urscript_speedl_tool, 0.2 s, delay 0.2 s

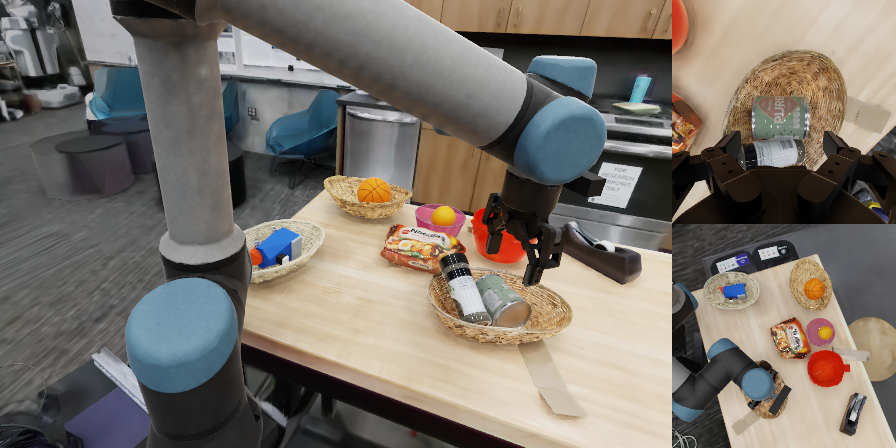R 282 346 508, 0 100 -2, 26 -2 -97, 85. Camera 467, 1 48 88, 100 -2 0

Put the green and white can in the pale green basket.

speedl(in_tool([-0.004, -0.002, 0.029, 0.00, 0.00, 0.00]), a=5)
rq_move(0)
